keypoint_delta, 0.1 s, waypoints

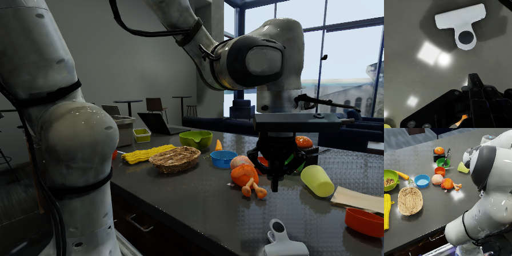R 183 223 429, 0 100 0, -99 0 17, 0. Camera 335, -1 19 98, 100 3 0

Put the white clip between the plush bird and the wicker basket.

R498503483540499493461500506
